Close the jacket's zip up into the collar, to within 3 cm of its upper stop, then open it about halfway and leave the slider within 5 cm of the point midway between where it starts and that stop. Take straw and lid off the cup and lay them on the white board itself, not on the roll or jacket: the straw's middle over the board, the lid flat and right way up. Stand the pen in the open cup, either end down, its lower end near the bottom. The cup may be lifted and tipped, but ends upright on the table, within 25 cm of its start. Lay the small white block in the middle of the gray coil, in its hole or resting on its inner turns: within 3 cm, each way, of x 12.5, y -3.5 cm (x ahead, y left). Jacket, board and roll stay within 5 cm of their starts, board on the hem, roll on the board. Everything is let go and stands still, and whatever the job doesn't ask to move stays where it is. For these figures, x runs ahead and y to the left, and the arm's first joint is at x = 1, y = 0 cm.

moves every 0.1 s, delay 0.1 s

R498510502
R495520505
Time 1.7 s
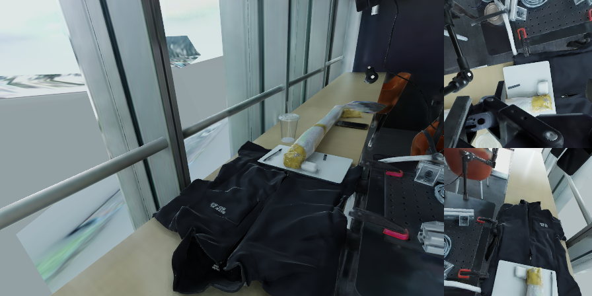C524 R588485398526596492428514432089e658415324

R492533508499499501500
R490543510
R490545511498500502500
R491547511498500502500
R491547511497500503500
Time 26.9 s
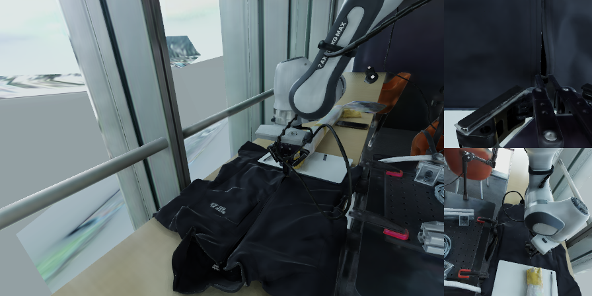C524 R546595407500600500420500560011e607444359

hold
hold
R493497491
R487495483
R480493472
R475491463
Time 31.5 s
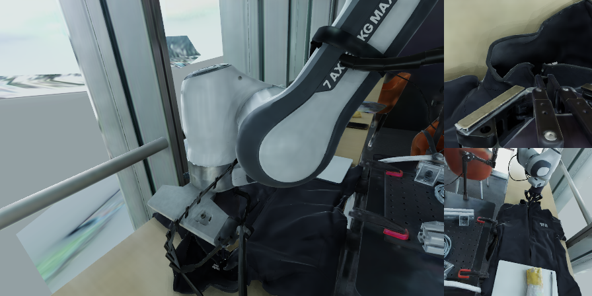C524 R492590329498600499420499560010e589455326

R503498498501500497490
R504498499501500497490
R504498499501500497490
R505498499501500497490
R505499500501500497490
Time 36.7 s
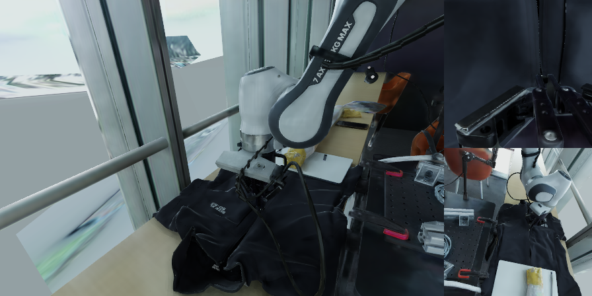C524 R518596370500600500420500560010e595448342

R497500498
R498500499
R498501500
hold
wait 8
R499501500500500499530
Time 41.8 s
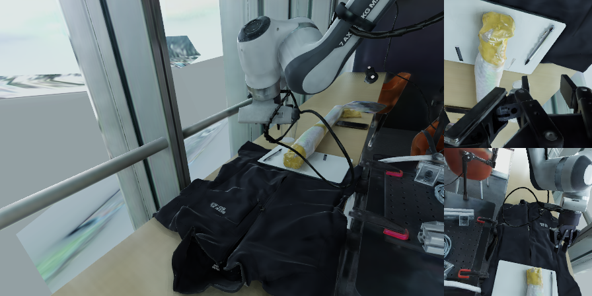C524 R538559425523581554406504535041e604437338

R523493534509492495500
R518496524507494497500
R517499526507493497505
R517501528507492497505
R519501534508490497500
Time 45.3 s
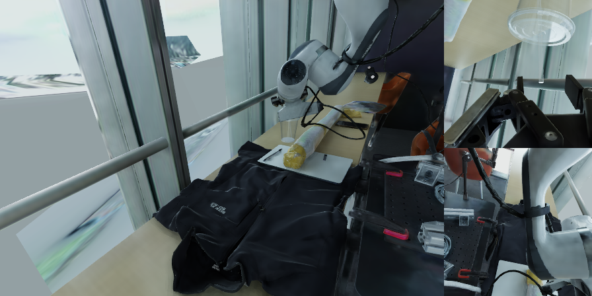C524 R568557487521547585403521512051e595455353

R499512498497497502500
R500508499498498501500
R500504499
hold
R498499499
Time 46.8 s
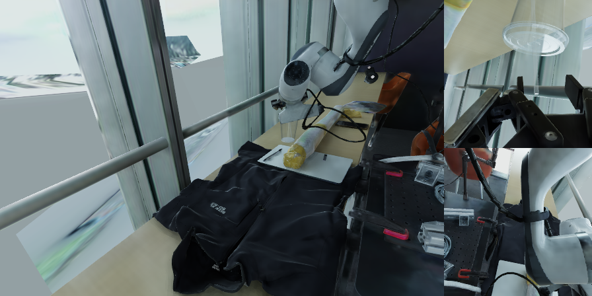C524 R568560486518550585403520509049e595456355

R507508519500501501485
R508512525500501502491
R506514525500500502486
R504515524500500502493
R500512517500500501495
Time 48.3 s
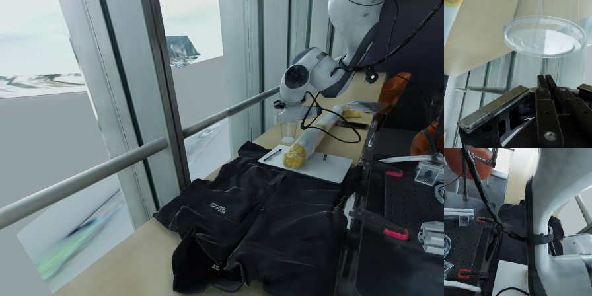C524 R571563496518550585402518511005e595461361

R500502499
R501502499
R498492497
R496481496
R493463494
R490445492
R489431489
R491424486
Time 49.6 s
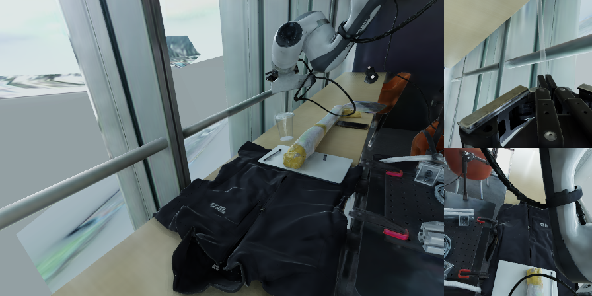C524 R561531496515549586402516509005e604445357

R511487482498503497496
R511495484498503497496
R511497485498502497496
R510497486499502497496
R510495487499502497496
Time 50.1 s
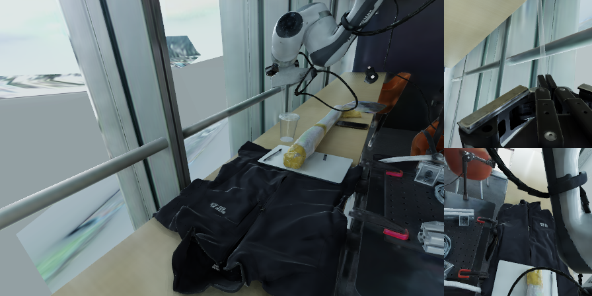C524 R561529494516550585402516509005e607442355

R508494488499502498496
R506495491
R504496495
R503498499
R502500502
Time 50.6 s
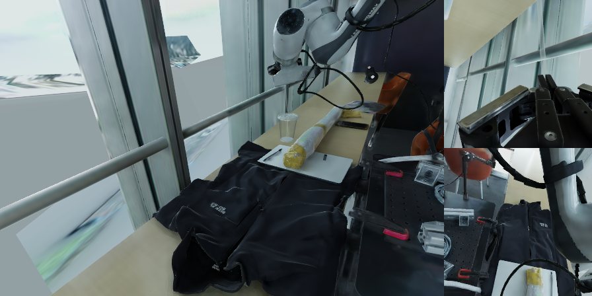C524 R563527491518550584402518510005e609439353

R500501503
R499501503
R499501504
R499500504
R499500504
R498501503
R498501503
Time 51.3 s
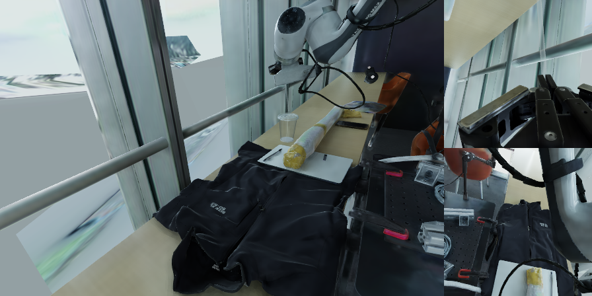C524 R564527491519551584402518511005e609439353

R498501503
R497501503
R497500503
R497500503
R495501498498498497496
R494503493495496495496
R490507484490493490496
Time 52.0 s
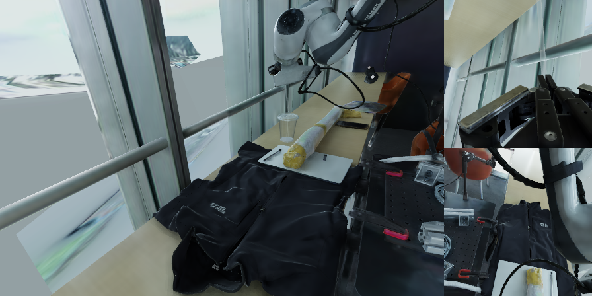C524 R564528491519551584403521510005e608439353

R486509477487490487496
R485510471484488485496
R487508468482488484496
R489506467481488483496
R490505466481487482496
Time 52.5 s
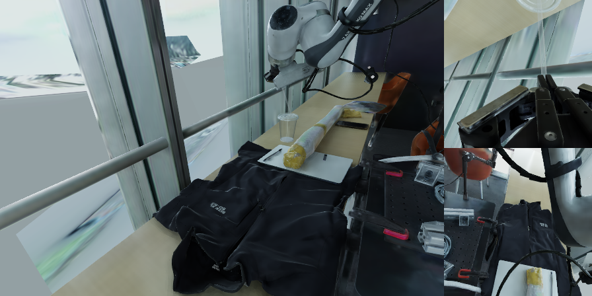C524 R558533484519560577407537494005e609439353

R489504465481487482496
R489505466481487482496
R489505467481487482496
R490506468482486482496
R491506470482486482496
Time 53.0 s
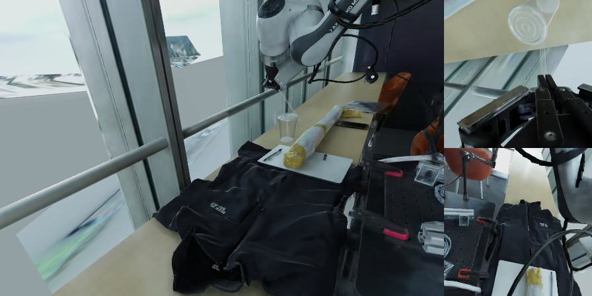C524 R552538471523574564422553466005e611438354

R491506471483485483496
R492507473483485483496
R492508475483484483496
R493509477484484483496
R493511480484483483496
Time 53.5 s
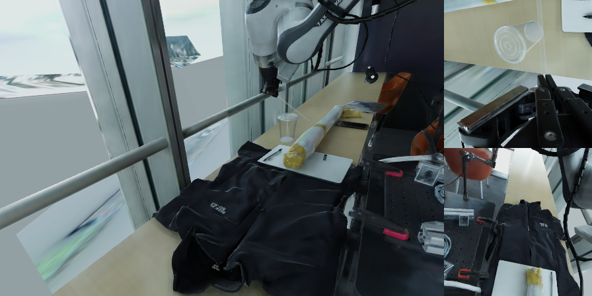C524 R548543461528581552444558441005e610439355

R494513482485483483496
R494514483485483483496
R495515485486482484496
R495515486486481484496
R496515487486481485496
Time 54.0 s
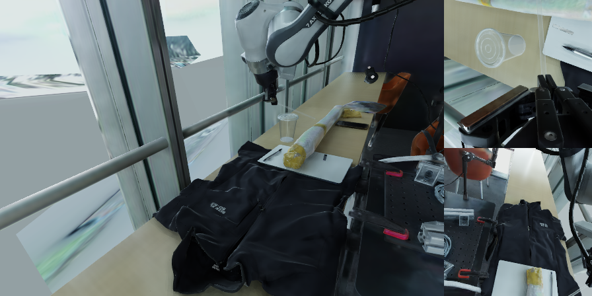C524 R546549453534583545473554420005e608442356

R497515488486481485496
R498515490486480486496
R498515491486480487496
R499515491486480487496
R500515491487480487496
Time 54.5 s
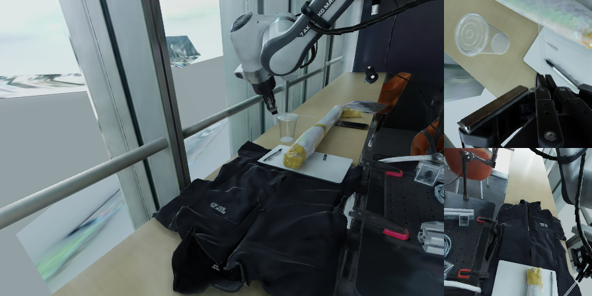C524 R546557449537584540504541409005e606445358

R499515491487480487496
R499515491487479487496
R499515491487479487496
R499514492487479487496
R499514493488479487496
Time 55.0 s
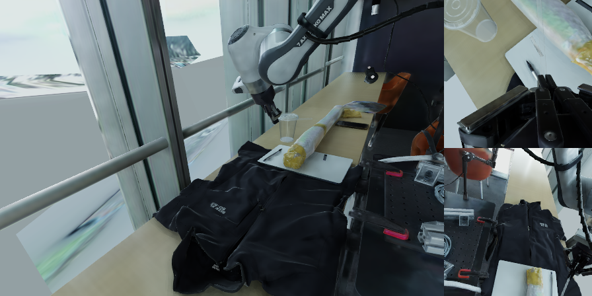C524 R546565444541584536535522409005e604448360

R499513493488479487496
R499514494488479487496
R499513495488478486496
R499513496489478486496
R499513496489478486496
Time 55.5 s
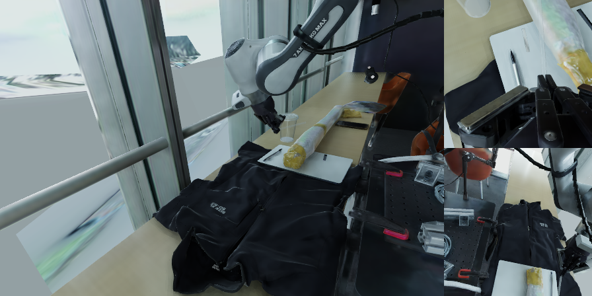C524 R546572439545584532560499420005e602453362

R499519496490478487496
R500524496490478487496
R501532499493483490496
R501534501496488493496
R500532504498492495496
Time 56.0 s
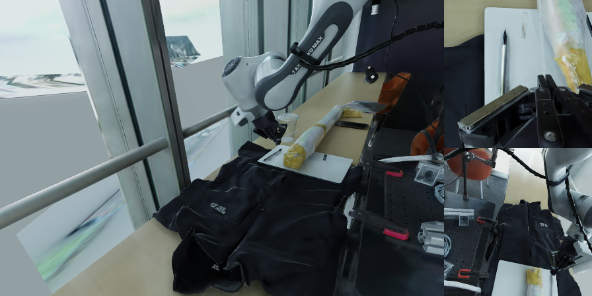C524 R548583435549582531575479437005e599458364

R497524506500494498496
R494519507501496500496
R493515507501497501496
R493512507502498501496
R494510507502498501496
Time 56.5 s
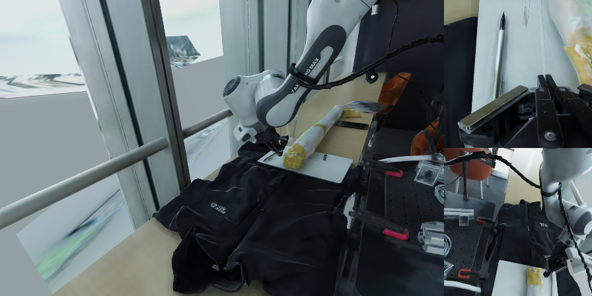C524 R549593435551580531576475440005e596465366

R494509507502498502496
R493508507502498502496
R493507508502498502496
R494507508503498502496
R494506508503498502496
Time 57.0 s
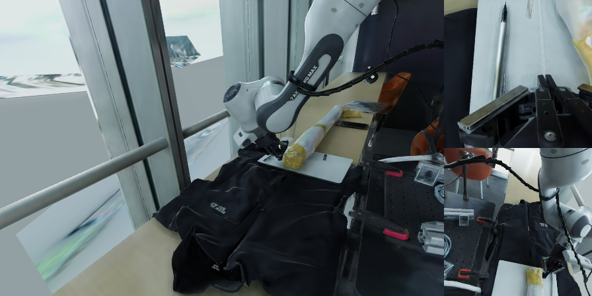C524 R549597435551581531576475441005e595467366

R494503507503498502496
R494500507503499502496
R494499507503499502496
R494498507503499502496
R495498506503499502496
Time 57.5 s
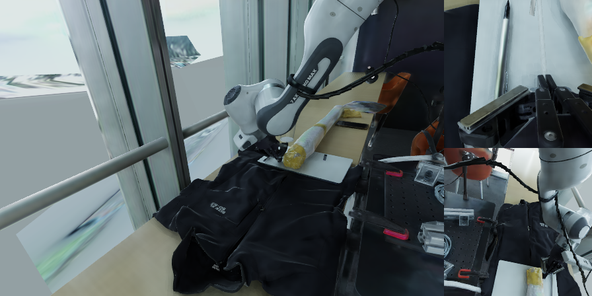C524 R548598435550581532577475442005e595468367

R495498505
R497499502
R498499501
hold
hold
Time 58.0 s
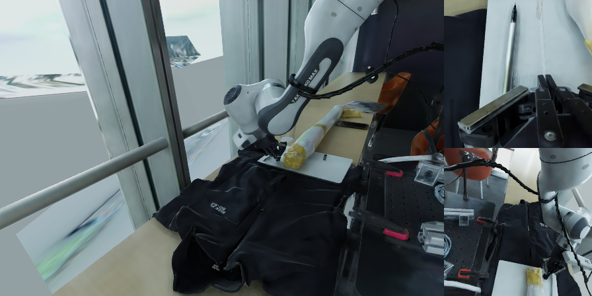C524 R547598437549581533578478441005e596468367

hold
hold
hold
R501500500500500500514
R501500500500500500512
R501500500500500500511
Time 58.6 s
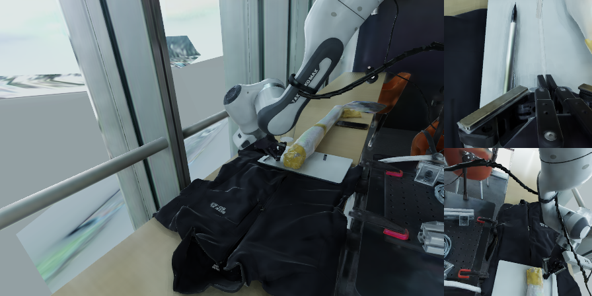C524 R547598437549581534578478441014e596468367

hold
hold
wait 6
R498489498
R496479498
R494460500501499499500
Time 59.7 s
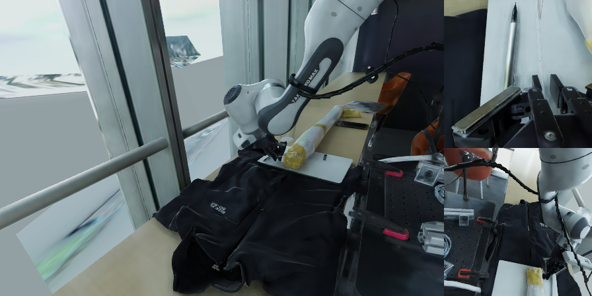C524 R547597437548581534578478441017e596468367

R493442501502499499500
R504444511506496498521
R516453521509494497521
R528466527512492496519
R535477531513492496529
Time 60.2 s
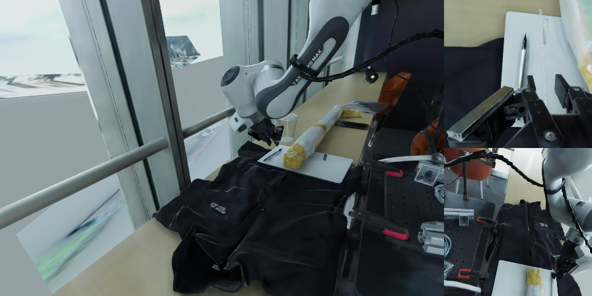C524 R546582445546578543581484443037e599460366

R535483532514492497520
R533483532515492498519
R531481531515492499530
R529479531515492499521
R529478531515492500519
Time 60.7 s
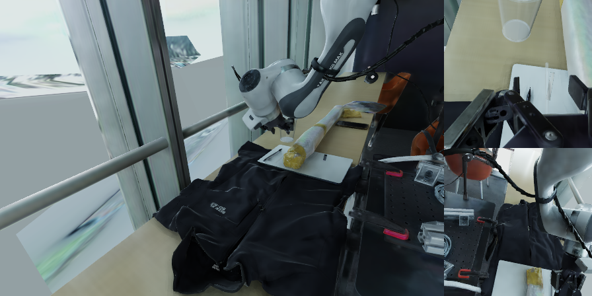C524 R557578460542567561586492450064e601456366

R528481533515492499524
R527485534514491497515
R524489533513491496512
R515492521509494497506
R509498519507494497500
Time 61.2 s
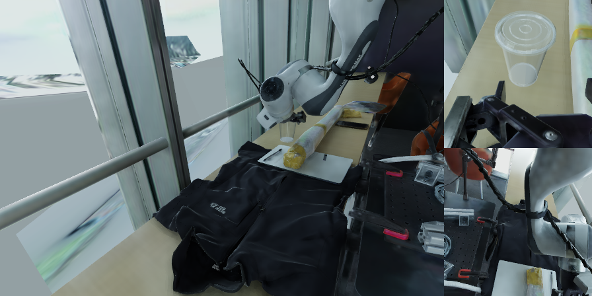C524 R567574474537554576591497458088e602455366

R505502518506494496500
R504504520506493496500
R503505520506494496500
R501503519506495496500
R497501517505496497500
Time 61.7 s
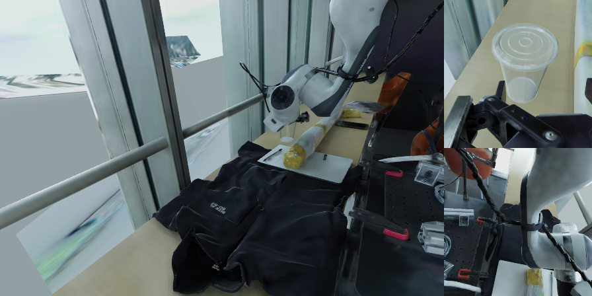C524 R571576479534549581593495464088e602457367

R495500515505496498500
R494499515504496498500
R495499515504496498500
R495500515504496498500
R495500515504497498500
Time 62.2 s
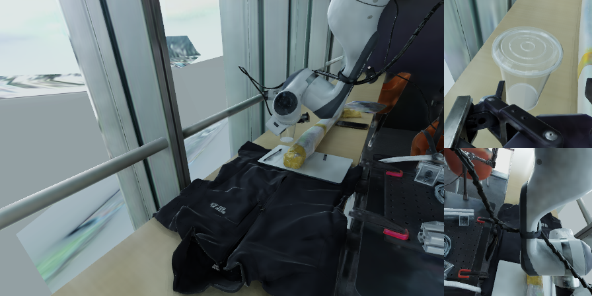C524 R572577483532545583594493468088e601460368

R495499512504497499500
R494498509503498499500
R493497507503498500500
R493496507
R493495506
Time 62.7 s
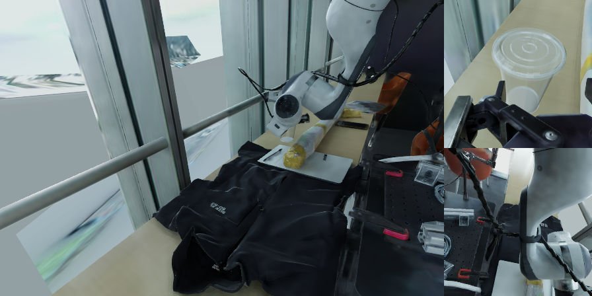C524 R572578484531544584595492469088e600462369

R494496506
R495497505
R496499503
R498500502
hold
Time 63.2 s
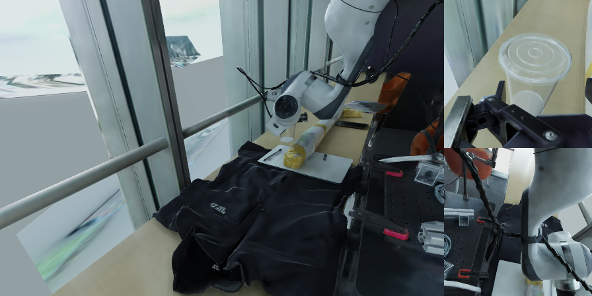C524 R570577486530542585595493470088e599462368

hold
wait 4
R501499505
R502499511
R503499516
R503501518
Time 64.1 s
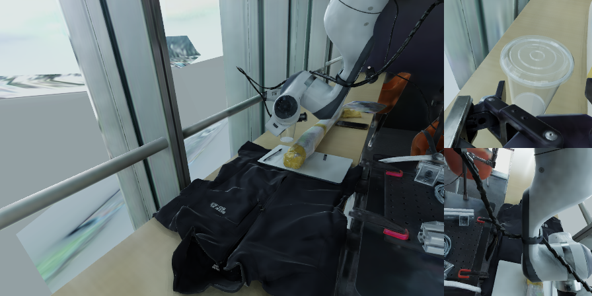C524 R570576487530542586595494470088e599463369

R503503518
R503503516
R502503514
R502503512
R502502510
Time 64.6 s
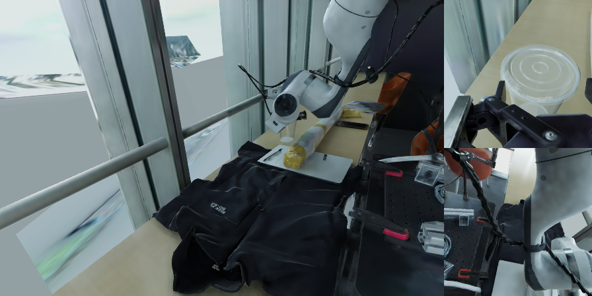C524 R571576492530541586595495469088e600465371

R502502509
R502502509
R502502507
R502502506
R501503504
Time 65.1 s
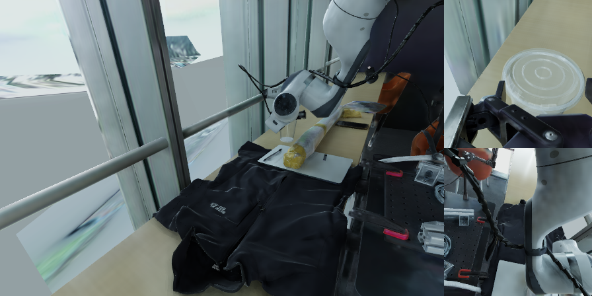C524 R572576494530541586595495469088e600466372

R501502503
R501502503
R502502503
R502502502
R501502501
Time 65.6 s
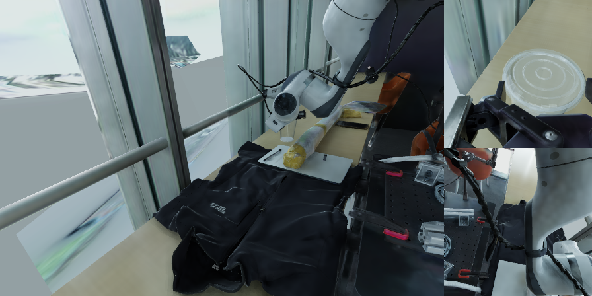C524 R572576495530541586595493470088e600466372

R500502500
R499502499
R499502498
R500501498
hold
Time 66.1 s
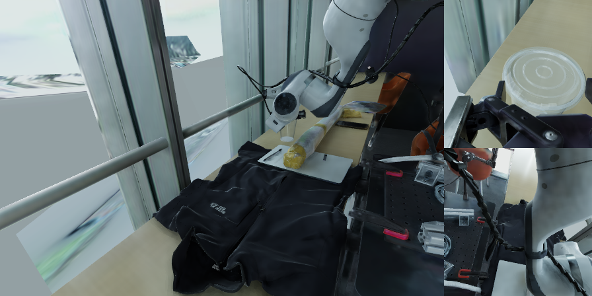C524 R572577495530542586595493470088e601466373

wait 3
R501499500
R501500501
R501499502
R501499502
R501500502
hold
hold
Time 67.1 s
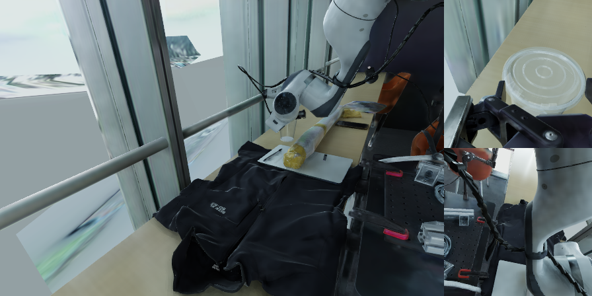C524 R572577496530542585595493470088e601466373

hold
hold
R500501500500500500490
R500501500500500500491
R500501500500500500492
R500501500500500500492
R500501500500500500492
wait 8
R500505500
R500509500
R499512500
R499515500
